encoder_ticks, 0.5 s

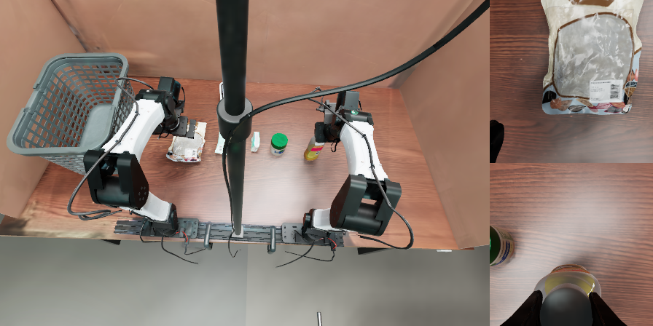R joints -9 79 64 -51 -6 -11, 326 -281 183, 44 3 -90, 6 -100 0, 30. L joints -3 85 71 -62 -8 -3, 312 247 177, 26 11 -96, 0 -99 -12, 99. Camera -159 -11 880, 45 0 -89, 4 -100 2
1945,2943,2773,1469,1980,1918,30,2009,3017,2860,1346,1962,2017,99

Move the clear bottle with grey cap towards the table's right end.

1882,3049,2850,1526,1975,1915,24,2009,3017,2860,1346,1962,2017,99
